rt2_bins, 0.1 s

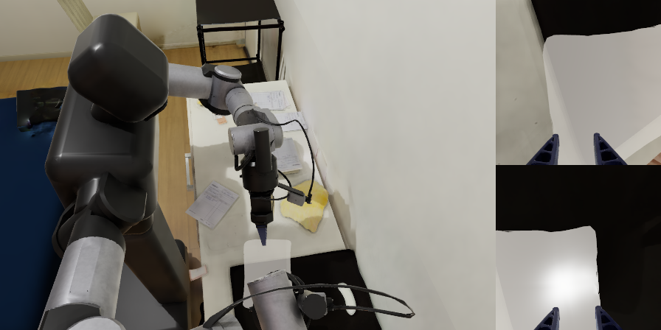R 308 -348 74, 15 31 -94, -13 -94 -33, 26. L 320 -195 80, 5 -56 -83, -23 -81 54, 26. Camera 222 -541 879, 9 60 -80, 99 -15 0

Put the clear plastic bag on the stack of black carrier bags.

0 129 119 123 128 128 128 194 129 119 123 126 127 127 194
